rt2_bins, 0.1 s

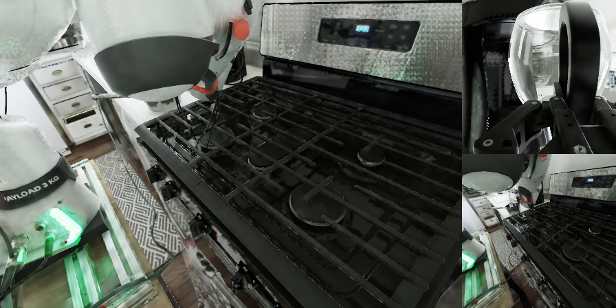R 538 284 166, 46 79 -40, -86 51 1, 21. Camera 114 -512 377, 44 67 -60, 78 -62 -13

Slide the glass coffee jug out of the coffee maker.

0 128 128 128 128 128 128 255
